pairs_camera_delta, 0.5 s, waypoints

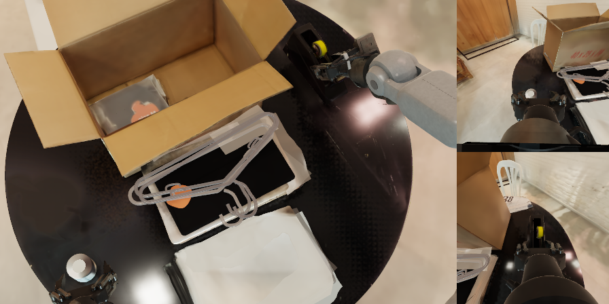R 238 -227 1374, -33 -22 92, 86 -47 20, 59. L -303 249 1142, -22 -36 91, 95 -29 12, 88. Camera 1294, 0 -38 -93

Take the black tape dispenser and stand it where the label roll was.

R: position x=-14 y=-23 z=+42 rotation rx=-0.1 ry=+1.1 rz=+1.4 grip=-41 | L: position x=-19 y=+14 z=+29 rotation rx=+0.0 ry=-0.8 rz=-1.9 grip=+1
